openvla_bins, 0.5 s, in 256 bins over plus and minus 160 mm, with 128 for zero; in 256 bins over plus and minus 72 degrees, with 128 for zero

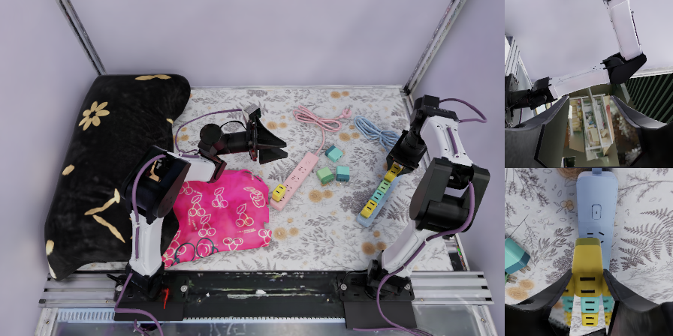R 429 2 990, 12 36 92, 79 53 -31, 26. L 79 -53 870, 99 -10 -13, -16 -54 -82, 43. Camera 964, -1 -51 -86

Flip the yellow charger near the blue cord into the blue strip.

128 128 129 128 128 128 35 128 128 128 128 128 128 130
